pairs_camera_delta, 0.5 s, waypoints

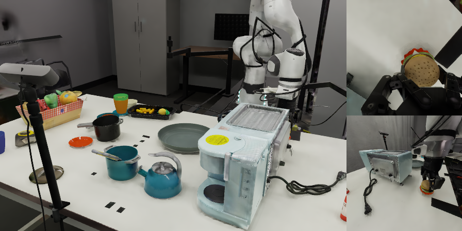R 470 69 1248, 0 93 38, 98 -8 19, 66. Camera 555, 0 -93 -36

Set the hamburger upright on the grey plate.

position x=-60 y=-56 z=-21 rotation rx=-1.1 ry=+8.1 rz=+3.3 grip=-40
